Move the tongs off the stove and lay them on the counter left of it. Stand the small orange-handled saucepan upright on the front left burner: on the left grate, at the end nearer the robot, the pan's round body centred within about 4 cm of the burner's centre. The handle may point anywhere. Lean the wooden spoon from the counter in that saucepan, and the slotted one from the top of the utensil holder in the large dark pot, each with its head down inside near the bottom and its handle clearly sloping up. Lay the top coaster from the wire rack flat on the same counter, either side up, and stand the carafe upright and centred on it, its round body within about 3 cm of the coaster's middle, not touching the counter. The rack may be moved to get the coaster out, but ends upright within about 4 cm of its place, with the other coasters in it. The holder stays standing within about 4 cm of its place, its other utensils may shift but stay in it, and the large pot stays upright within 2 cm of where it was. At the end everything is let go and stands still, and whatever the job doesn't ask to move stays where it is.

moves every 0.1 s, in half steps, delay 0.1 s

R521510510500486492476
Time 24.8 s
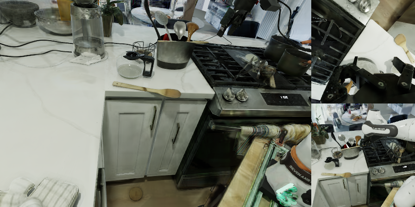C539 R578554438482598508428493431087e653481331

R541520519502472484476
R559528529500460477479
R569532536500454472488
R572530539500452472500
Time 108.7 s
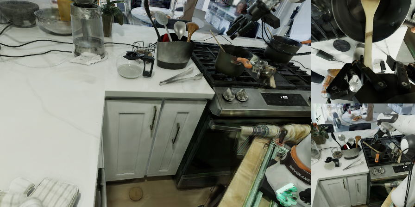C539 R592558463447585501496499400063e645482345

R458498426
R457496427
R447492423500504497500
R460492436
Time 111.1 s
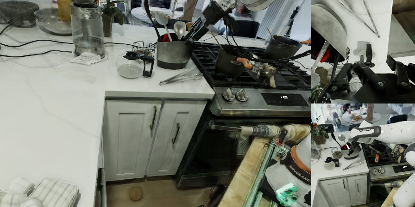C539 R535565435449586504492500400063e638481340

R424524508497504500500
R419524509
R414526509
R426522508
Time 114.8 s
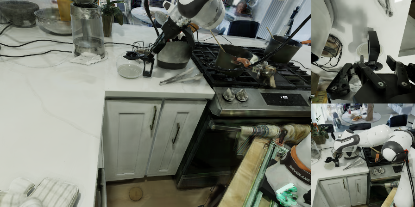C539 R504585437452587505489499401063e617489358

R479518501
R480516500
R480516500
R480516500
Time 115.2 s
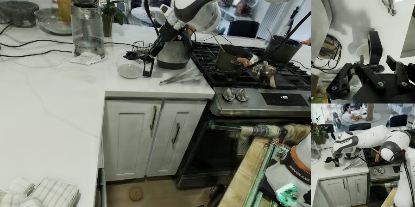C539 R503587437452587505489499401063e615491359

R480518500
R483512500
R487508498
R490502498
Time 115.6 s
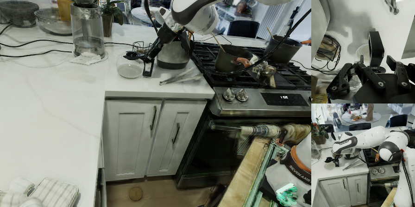C539 R501589437452588505489499401063e614491360

R492500497
R492500497
R492500497
R492500497500500503460
R496500499500500503460
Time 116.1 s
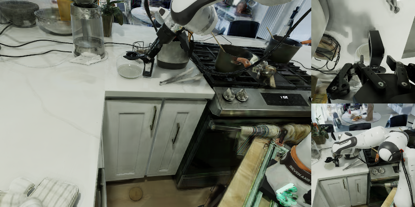C539 R500589437451587505489499401054e614492361

R499502501500500503460
R501502501501498501460
R503502503500498500461
R503500500500500500471
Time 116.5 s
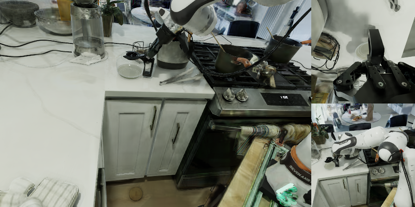C539 R500589437450586505489499401028e613492361

R501500499500500500473
R501500499500500500473
R501500499500500500473
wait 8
R499468496
R496434496
R469428483
R445428467
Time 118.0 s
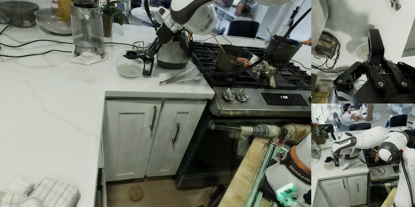C539 R498586437449586505490500401028e613492360

R433442457499502499490
R423462453497502500490
R418478457
R414488464499504499490
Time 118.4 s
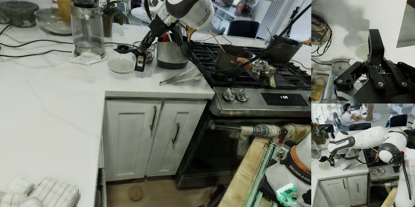C539 R488580429447585504491499400028e611492358

R434492481
R428494484500504500490
R422492484
R413488479503506503490
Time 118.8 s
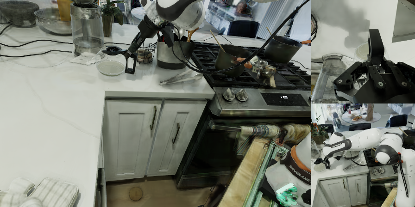C539 R479581423448585503492498400028e607494358

R427488485503506503490
R422488484503506503490
R422488484503506503490
R421486485503506503490
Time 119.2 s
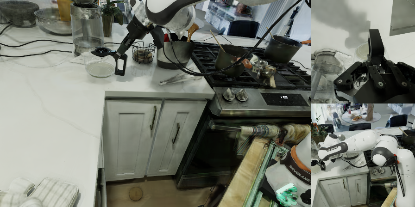C539 R469582417447585503492498400028e602497359

R424486488503506503490
R435496494503506503490
R449504502503506503490
R459508507503506503490
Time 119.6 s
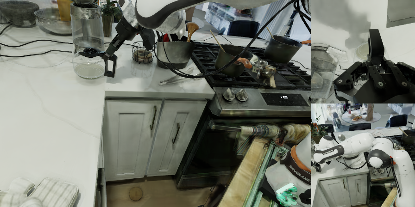C539 R460582413445584503492498400028e597501359

R467506510503506500490
R470502510503506500490
R473498510503506500490
R474496508504506501490
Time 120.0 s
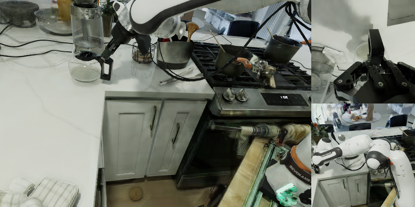C539 R457586412445584502492498400028e594503360

R474496508504506501490
R477496508504506501490
R480492511501506501490
R484490513501506501490
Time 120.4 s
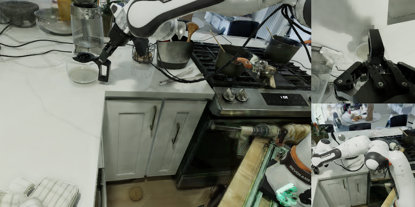C539 R455587411445584503492498400028e593504360

R486486514503506500490
R487484513503506500490
R490484513503506500490
R490484513
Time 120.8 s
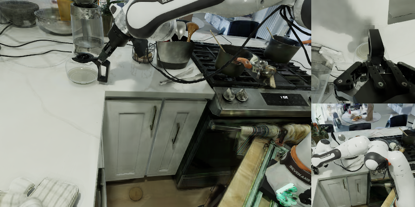C539 R455587412445583503491498400028e593505360

R491488511
R494494506
R497498503
hold
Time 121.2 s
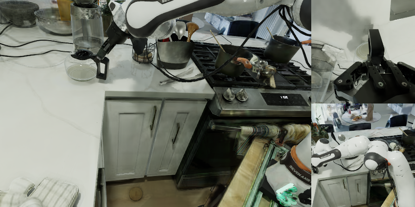C539 R454585413445583506489499401028e592505360

hold
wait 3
R503508497
R503514497
R503520497
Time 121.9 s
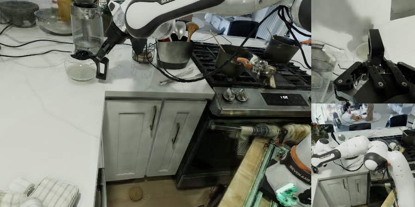C539 R453586413445583506489499401028e592506360

R501520499
R501518499
R501516499
R500512500
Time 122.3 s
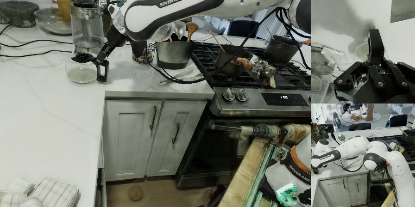C539 R454589413446584505489499401028e591506361

R500512500
R500508500
R500508500
R500508500
R500508500
R500508500
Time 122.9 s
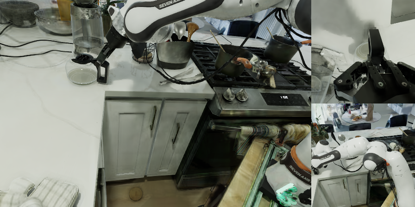C539 R454590413446584505489499401028e591507361

R501508499
R503506497500498500535
R504506496500498500535
R504506496500498500534
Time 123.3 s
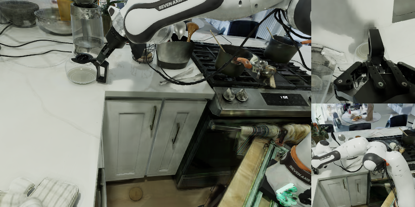C539 R453590413445583506488499401038e591507361

R504506496500498500525
R503502497500498500516
R501500499497498500507
hold
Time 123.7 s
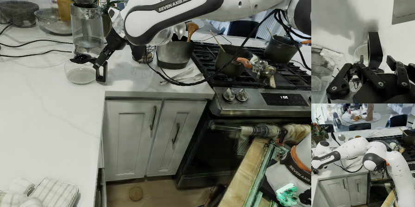C539 R453591413445584506489500401063e591507361

hold
hold
hold
hold
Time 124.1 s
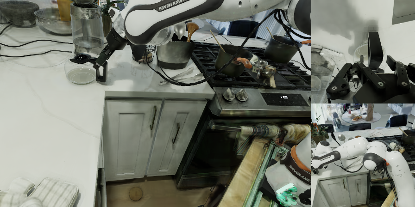C539 R454591413445583505490499401063e591507361

hold
hold
hold
hold
hold
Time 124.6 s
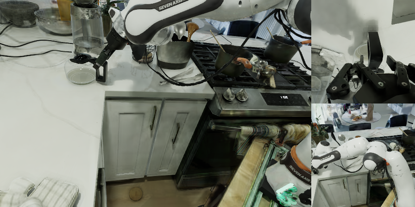C539 R454591413445583505490499401063e591507361

hold
hold
hold
hold
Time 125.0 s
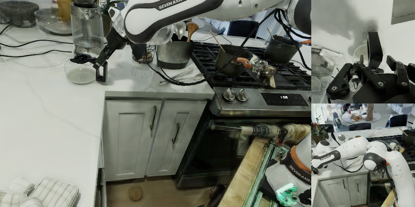C539 R454591413445584504490498401063e591507361

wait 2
R531472497
R561444494
R592422497
R616410498
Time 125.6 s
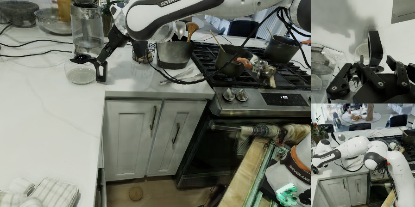C539 R458584414444583504490498401063e596502360

R614428511513506487464
R606452522524510479464
R590480541534516472467
R574496553538520471477
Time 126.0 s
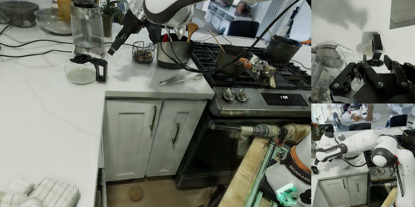C539 R471575420452586515488511401035e603496356

R566504564538522471487
R559502571540524472500
R556498577540524472500
R552492578541522474500
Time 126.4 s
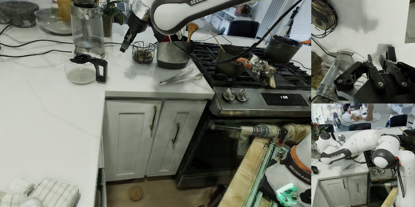C539 R479576429466588534483530406027e603495354

R542494577541522474500
R533500577544522474500
R523514572544522474500
R516524571546520475500
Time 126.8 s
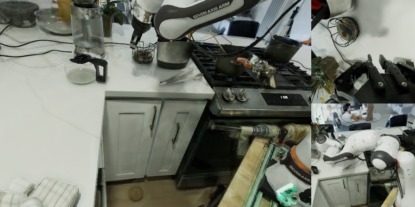C539 R488576440484584553481550415027e601496352

R508536568546520475500
R504542564547520474500
R497548557547518476500
R490546549543516481500
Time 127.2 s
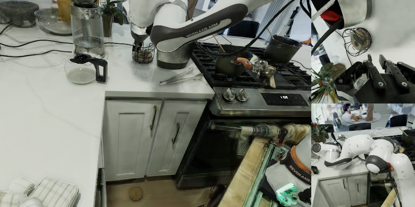C539 R493583449502573568484567428027e593501352

R484540541538512485500
R483528534534510489500
R481518530531508492500
R481510524527506493500
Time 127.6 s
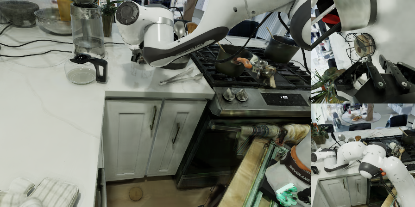C539 R494591453513564576487577438027e585509351

R483506520524504496500
R483502517523502497500
R481502515523502497500
R483502514523502497500
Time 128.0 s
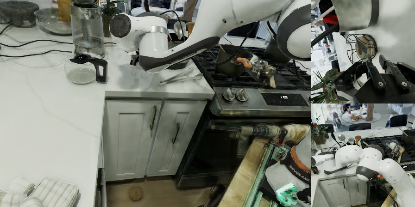C539 R494594455517558579489581443027e582513351

R483502511520502497500
R482500510517500500500
R482494507516500502500
R480488505514500503500
